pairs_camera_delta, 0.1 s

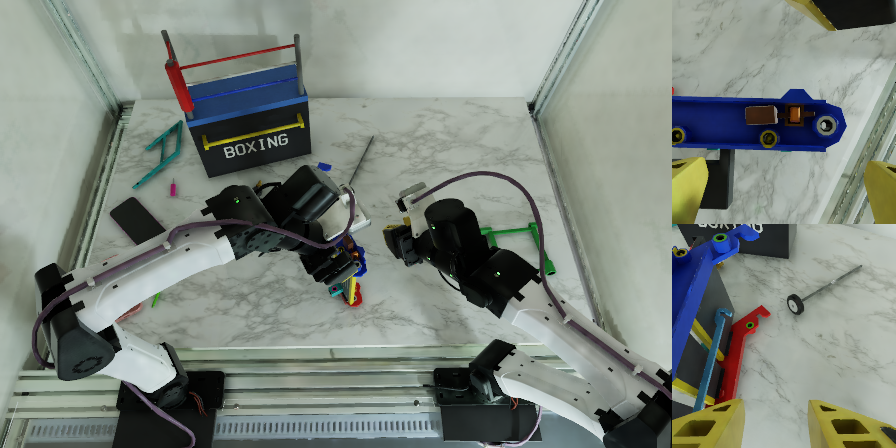R 118 4 845, -43 -32 84, 86 -42 28, 31. L 1 39 797, 49 20 85, 45 78 -44, 79. Camera 946, 1 -50 -87

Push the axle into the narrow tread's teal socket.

R: position x=-3 y=-44 z=+32 rotation rx=-15.1 ry=+5.7 rz=+16.1 grip=-1 | L: position x=+1 y=+1 z=+2 rotation rx=-0.4 ry=+0.1 rz=+0.2 grip=+1
